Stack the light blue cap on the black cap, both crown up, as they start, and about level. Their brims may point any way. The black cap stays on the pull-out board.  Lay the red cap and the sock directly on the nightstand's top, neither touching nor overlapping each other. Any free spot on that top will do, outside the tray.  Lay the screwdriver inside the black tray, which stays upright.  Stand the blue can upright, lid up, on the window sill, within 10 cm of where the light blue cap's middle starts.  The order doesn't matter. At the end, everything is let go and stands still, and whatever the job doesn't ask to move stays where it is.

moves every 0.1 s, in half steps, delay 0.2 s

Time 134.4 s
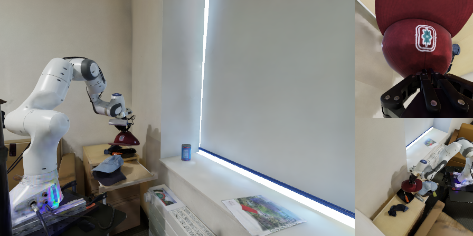C508 R388584621499589546400497505011e372477487

R275556639512474498490e423628590
R332546609510480499490e442606571
R305552602510478499490e427618565
R293554587512478498490e422624557
R279554577512476498490e416628550
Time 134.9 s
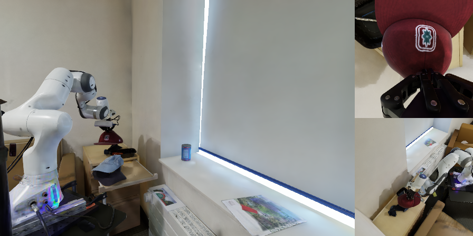C508 R347589640492586551401498488011e359492499

R284554560513478500490e417626542
R322550547511482500490e431614532
R386542537508490499490e455592524
R452530533506496500490e479568520
R496522531
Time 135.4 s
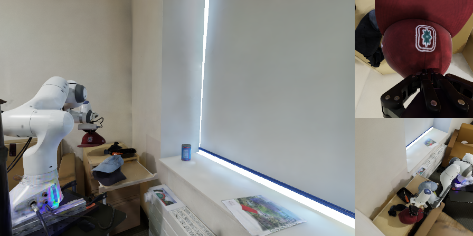C508 R307595646485583554404500474011e346505504

R516518526
R516518522
R510520516
R506522513
R504520511
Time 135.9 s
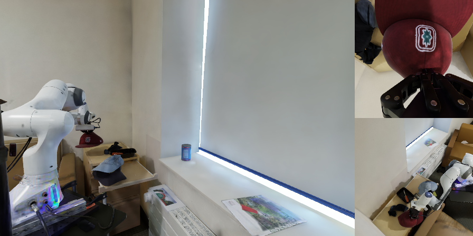C508 R306595648486582555404501474011e344509506

R501514508
R498506505
R496500501
R496496499
R497494497
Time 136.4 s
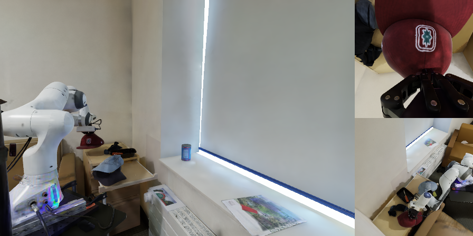C508 R307598650486582556403501474011e344513507

R497496497
R499498496
R501500496
R501500496
R501500496
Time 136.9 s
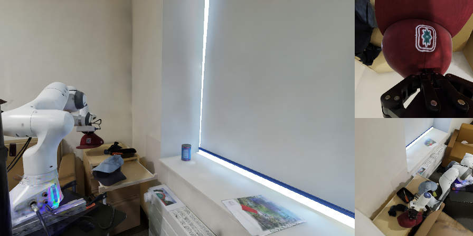C508 R306598650485582556403500474011e344513507

R501500496
R501500496
R498524505503498501490
R494546515507500502490
R495548517509500501490
R494554525511500502490
R493552530514500504490
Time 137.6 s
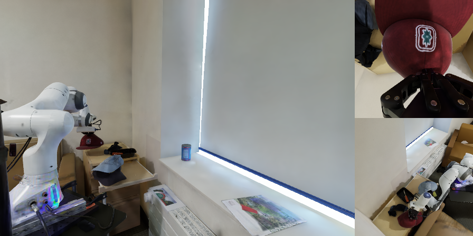C508 R306602650485582555404500474011e344515507

R492544532516500503490
R490538533516500503490
R492528530514500504490
R492522526511500502490
R491518522511500502490
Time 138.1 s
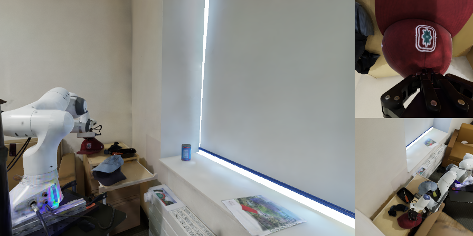C508 R306610652484580558403500474011e344523509

R492516520510500503490
R491516518509500501490
R493518517509500501490
R493514515509500501490
R494514513509500501490
